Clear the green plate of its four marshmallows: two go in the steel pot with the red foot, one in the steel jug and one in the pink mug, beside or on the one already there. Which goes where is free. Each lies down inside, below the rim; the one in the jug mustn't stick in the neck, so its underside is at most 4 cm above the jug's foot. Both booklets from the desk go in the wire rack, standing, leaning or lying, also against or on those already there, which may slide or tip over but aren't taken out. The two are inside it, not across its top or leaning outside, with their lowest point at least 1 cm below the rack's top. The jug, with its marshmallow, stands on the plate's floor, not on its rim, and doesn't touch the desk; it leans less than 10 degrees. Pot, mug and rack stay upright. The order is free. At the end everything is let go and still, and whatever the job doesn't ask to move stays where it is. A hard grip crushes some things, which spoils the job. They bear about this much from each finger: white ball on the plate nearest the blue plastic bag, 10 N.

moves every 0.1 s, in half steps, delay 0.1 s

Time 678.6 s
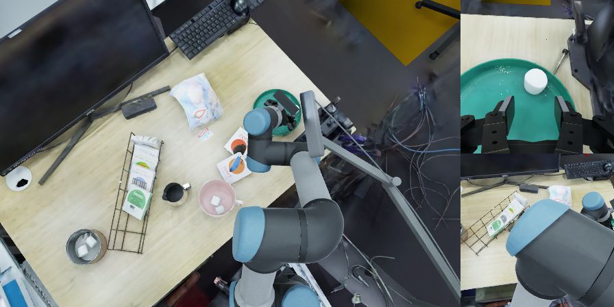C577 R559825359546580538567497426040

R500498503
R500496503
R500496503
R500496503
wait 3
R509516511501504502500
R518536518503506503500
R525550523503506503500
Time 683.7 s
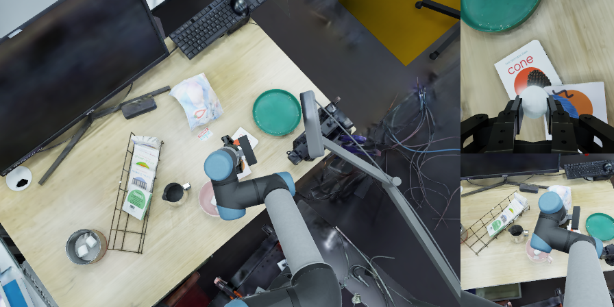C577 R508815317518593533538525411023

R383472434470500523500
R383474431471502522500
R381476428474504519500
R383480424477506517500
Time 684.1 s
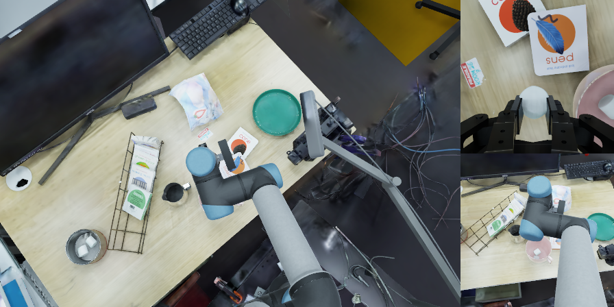C577 R487810305505599515535513407023

R383482421479508515500
R393492423480510514500
R400496425485510513500
R424512441489508509500
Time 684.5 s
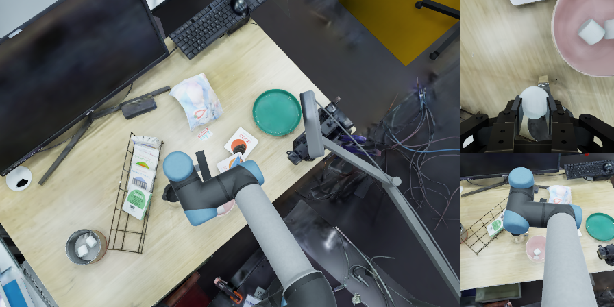C577 R467807291496600503529504404023

R441520456492506506500
R470520481494502502500
R487512490
R499506498
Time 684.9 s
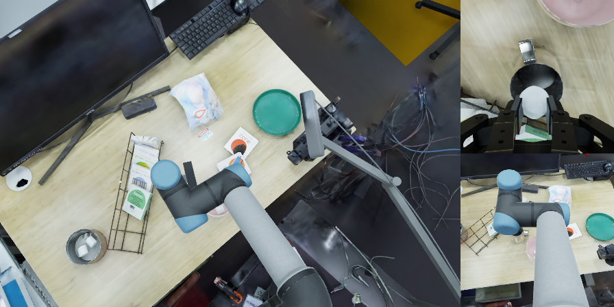C577 R458809284492600499526501403023

R499504498
R500504500
R500504500
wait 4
R500528500
R502554499500500503500
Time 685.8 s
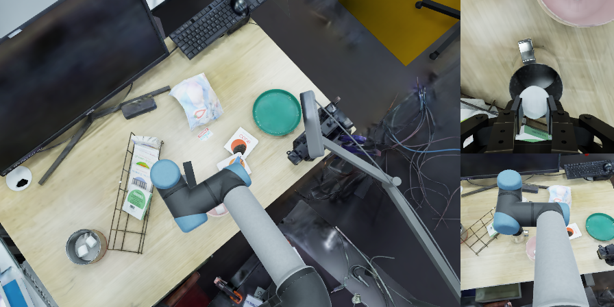C577 R458810284492600498526500404023

R502566499
R502554499
R500530500
R502514499
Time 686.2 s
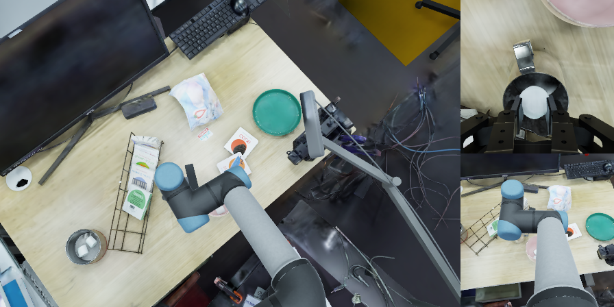C577 R458819284491600498526501404023

hold
hold
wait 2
R500500500500500500511
R500500500500500500511
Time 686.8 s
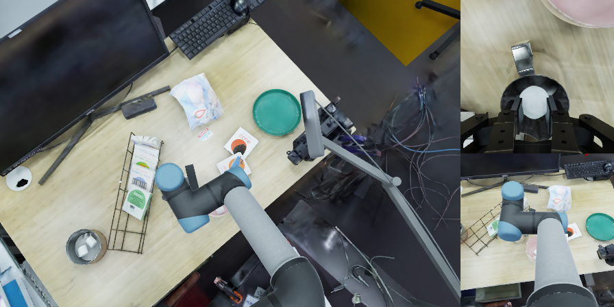C577 R458820284491600498526500404023

R500500500500500500511
hold
R507488502495500510500
R511476504493500519500
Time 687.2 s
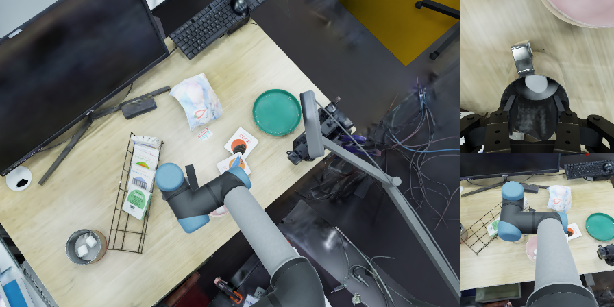C577 R458820284491600498526500404034

R522472507488498539500
R528476508486496551500
R532484510484496555500
R528486508486496551500
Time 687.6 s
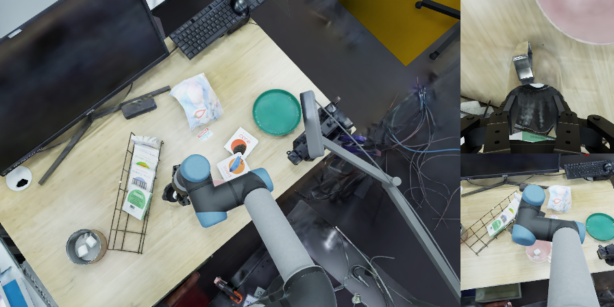C577 R462817285467594490528499404034

R522492507488498542500
R518494506490498535500
R511496504494500518500
R506498500498500507500
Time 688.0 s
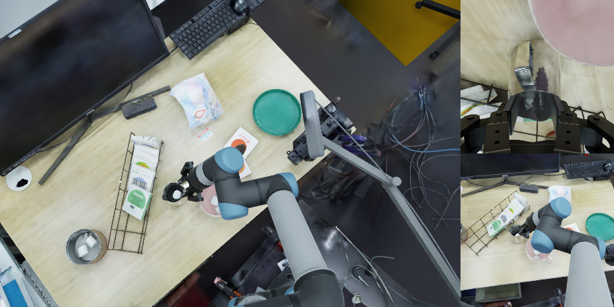C577 R466815286444581482529499404034

hold
hold
hold
R500498500501500502540
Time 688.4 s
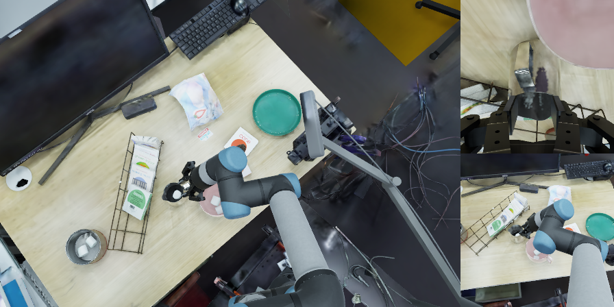C577 R466815286444581482529499404034

R500498500500500500540
R500498500500500500540
R500496500500500500539
R500498500501500502526
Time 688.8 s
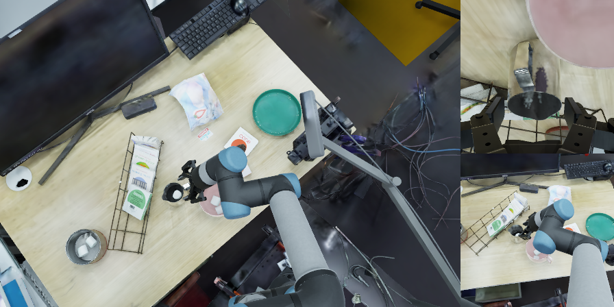C577 R466815286444581482529499404065

R498498501500500500513
R490510498500506500500
R482522494500512500500
R470542489500510500500
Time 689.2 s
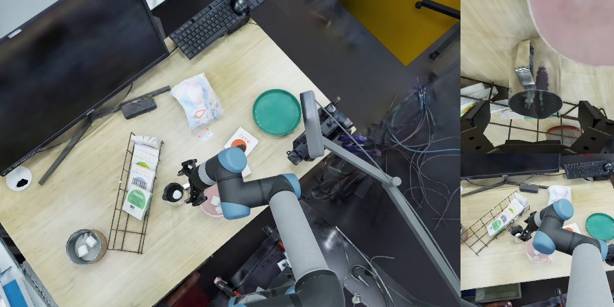C577 R465816286443581484527500404085

R463554487
R461556488
R467550489
R478536493
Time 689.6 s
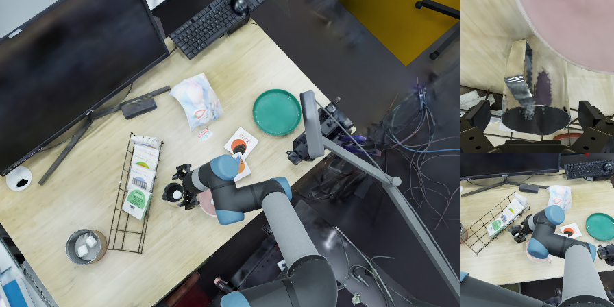C577 R459824285443581486524500403085

R484528493
R492516497
R496510495
R500504497
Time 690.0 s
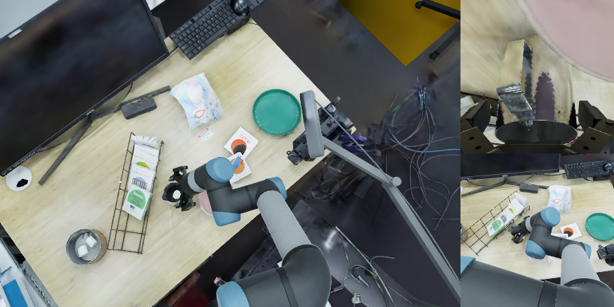C577 R456828284443581485524500403085

R500504497
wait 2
R500502500500500500460
R500500500500500500460
R500500500500500500460
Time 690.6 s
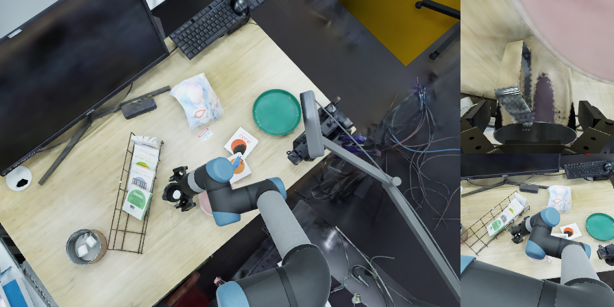C577 R456828284443581485524500403078

R502500499500500500460
R501476502500502500460
R503450503500502500460
R522428529500520500490
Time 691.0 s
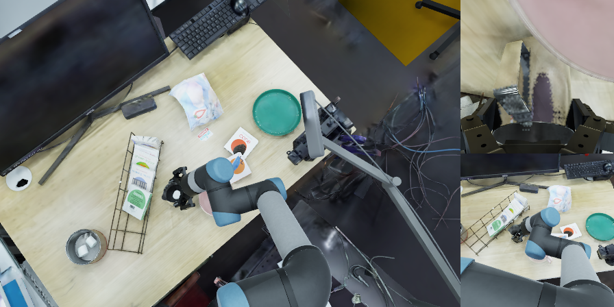C577 R456826283443581485524499403070

R541428554500536500490
R558434580503552500490
R560440583503554500490
R566450583503556500490
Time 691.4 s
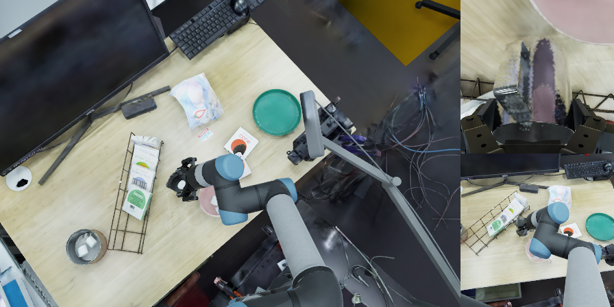C577 R463814293441581499502500400070

R569456581500558500490
R576468577503558500490
R582476575503558500490
R587488568504558502490
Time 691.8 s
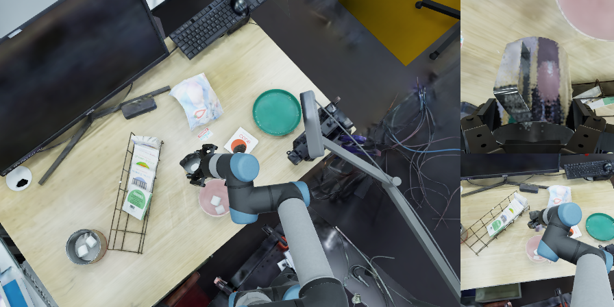C577 R476808307445581520467500406070

R590492565504560502490
R592502558504560502490
R595508559506560500490
R596516554504558502490
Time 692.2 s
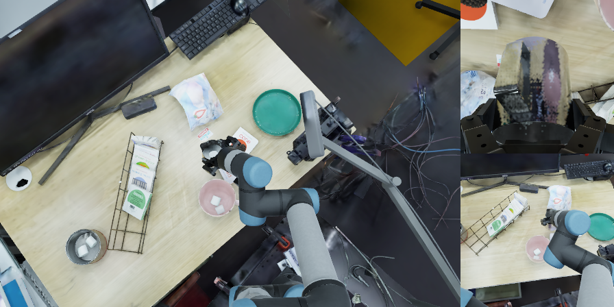C577 R492807318455580541434502424070

R597520552504558502490
R598522550504558502490
R598524553503558500490
R599520558503556500490
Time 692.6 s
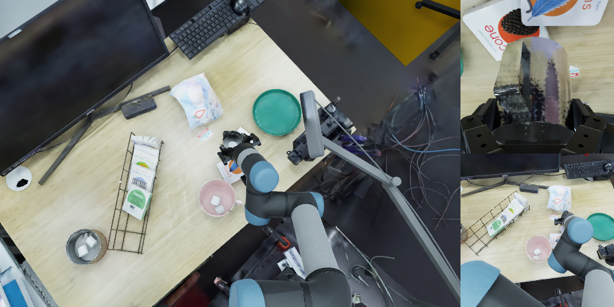C577 R509811328473578556412503453070

R599518560501554502490
R598514569501552502490
R598512574500550503490
R595504587497548503490
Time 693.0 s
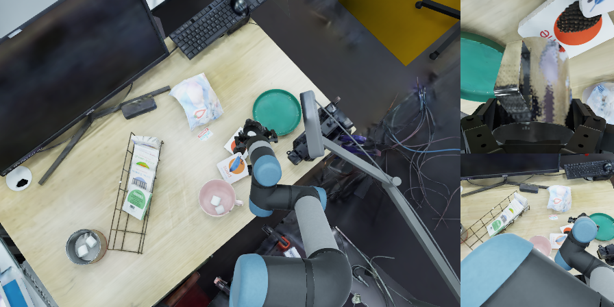C577 R526814339493578563401503485070

R593498594495544504490
R585498593494538505490
R577502587494534505490
R557512567494526502490
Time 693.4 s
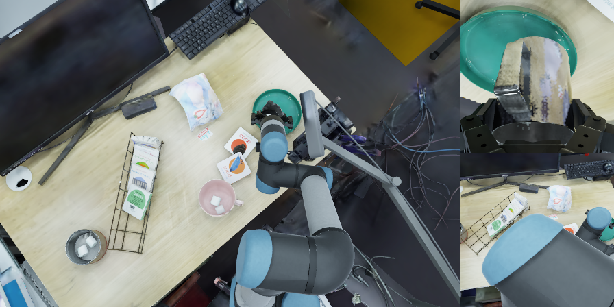C577 R542814355507579560401500511070

R545520553496520501490
R525518526498510501490
R513508512
hold
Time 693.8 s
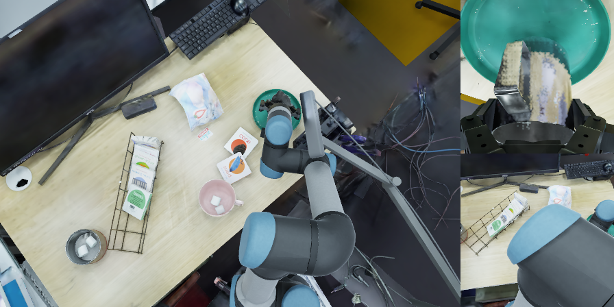C577 R549817363513581557403500522070

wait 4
R501522502
R501544502
R501552502
R500544500
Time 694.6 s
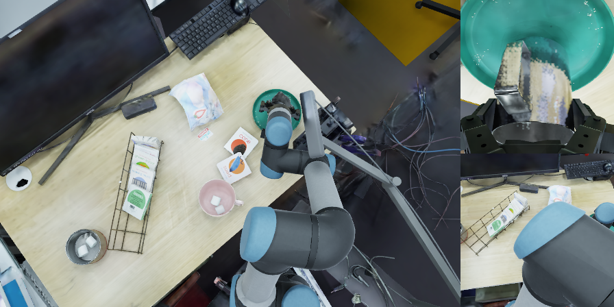C577 R549823364513581558403499523070

R499528498
R499522498
R499510498
R499506498
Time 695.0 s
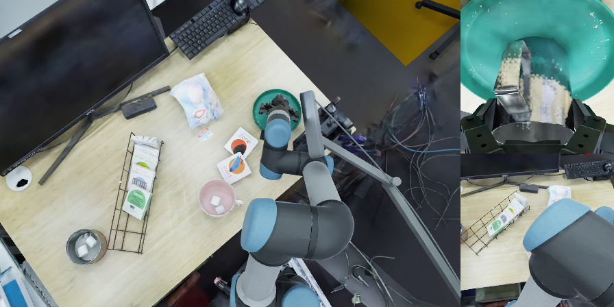C577 R549826364513581558403499523070

hold
hold
hold
R499502498499500498515
R499502498499500498515
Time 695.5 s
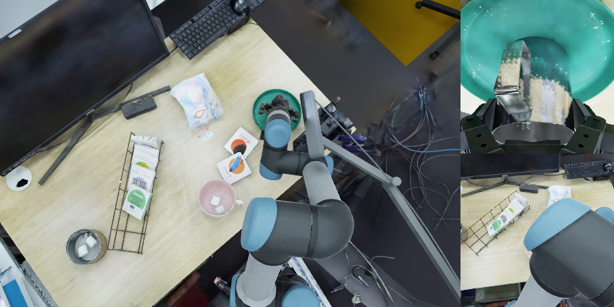C577 R549827364513581558403499523070

R499502498500500500515
R500500500500500500512
R496468477
R489436454
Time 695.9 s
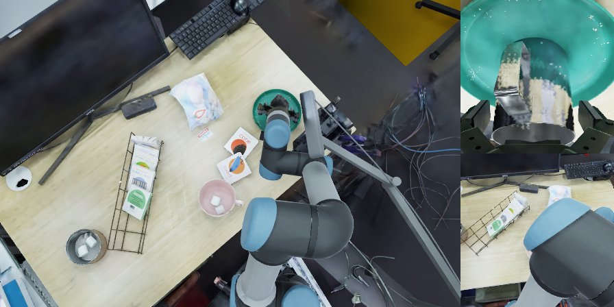C577 R549827363513581557403500523085

R473420441498506504500
R462428449495514507500
R470456471495512507500
R487476488498506501500
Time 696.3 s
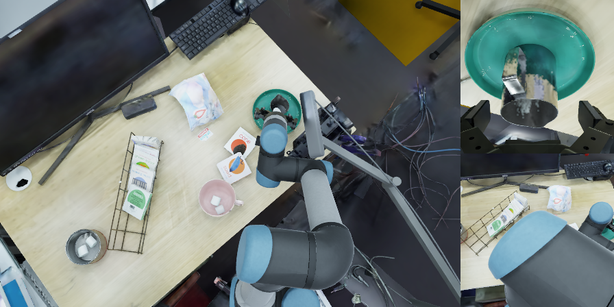C577 R545816354514583554404498527085

R498492501
R500492503
R500492503
R501492502
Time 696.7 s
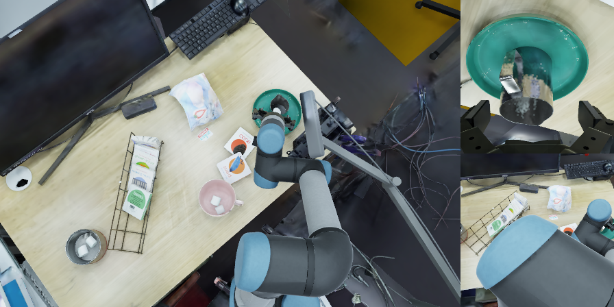C577 R544814353514583554404498529085

R501494502
R501496502
hold
hold
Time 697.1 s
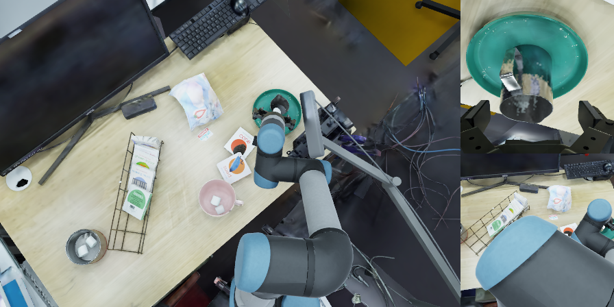C577 R544814353514583554404498529085

R479494481495508504460
R458490463491518508460
R429494442483530514460
R417504434480536517460
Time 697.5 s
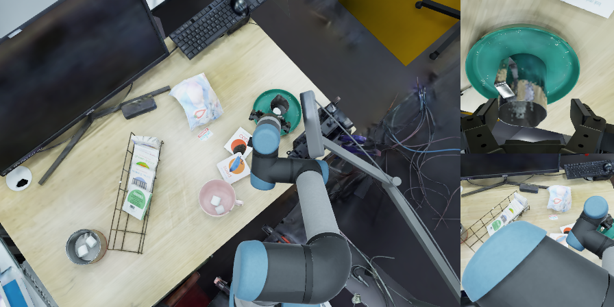C577 R539813349515585550407496535062

R409518430477540519460
R409526433477540519460
R411530439474540522469
R412528441473542521484
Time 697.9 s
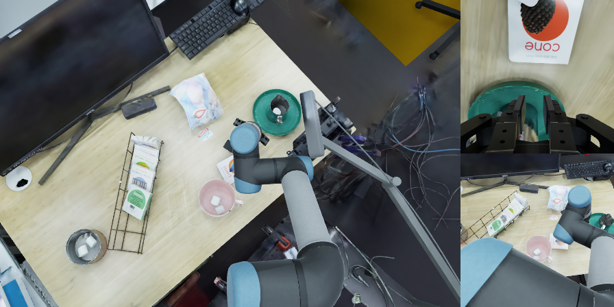C577 R523816337515593533419492558012

R414520442468542522500
R415516444464544520500
R425512449464540520500
R433512455466538519500
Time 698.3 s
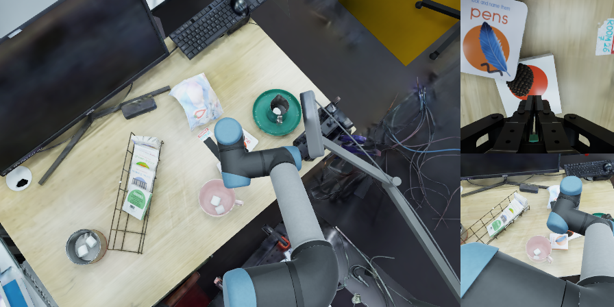C577 R508819327508599511438496578003

R450524466475528514497
R464534476481520511497
R483530486490508503497
R492516494494504502500
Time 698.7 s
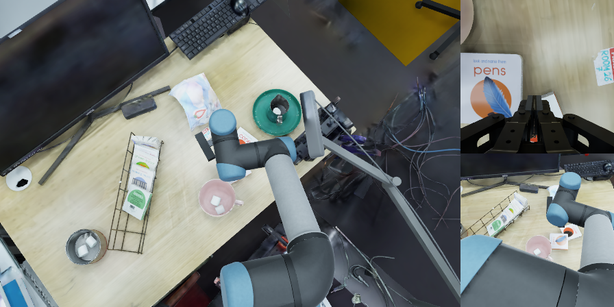C577 R500823322499600495453504588002

R497506497
R499506498
R499504498
R500504497
